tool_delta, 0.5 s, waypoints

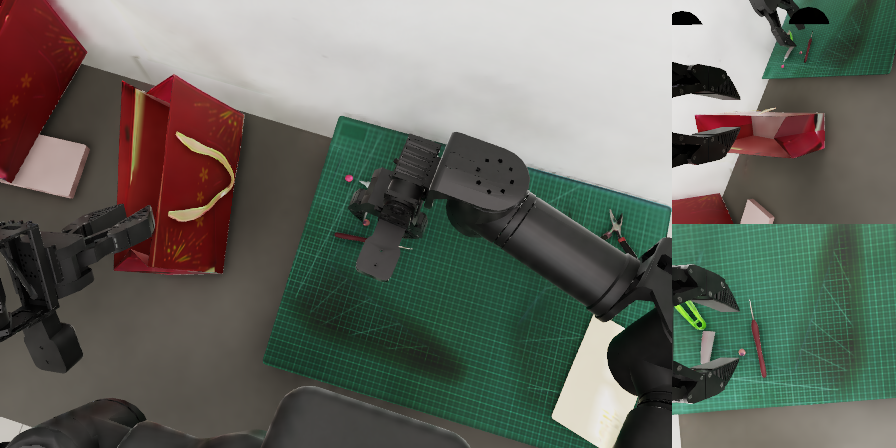R 81 966 224, -1 100 0, -92 -1 38, 66. L -269 781 188, 35 76 55, -93 33 13, 40. Camera 1016, 0 98 22, 100 0 0

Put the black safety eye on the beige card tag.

R502516507500500500471 L500500500499500500501
